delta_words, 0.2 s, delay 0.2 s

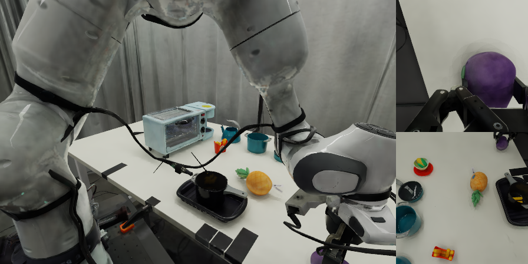R 309 463 316, 0 100 0, 74 0 67, 60. Camera 494, 0 36 93, 100 1 0

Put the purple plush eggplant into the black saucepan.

R left 38 up 102 away 37 ccw 4 close 40
